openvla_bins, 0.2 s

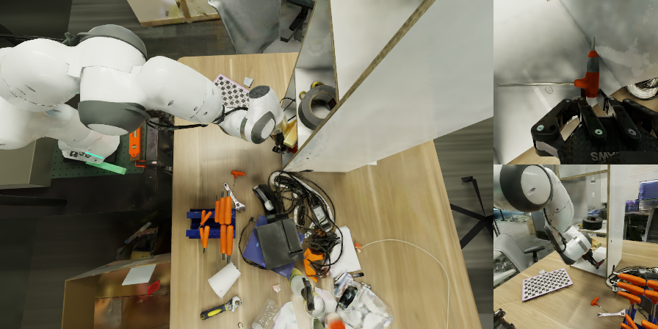R 183 -70 922, 44 45 78, -54 83 -17, 21. Camera 947, 0 -21 -98

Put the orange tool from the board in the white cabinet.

133 130 137 128 127 128 0
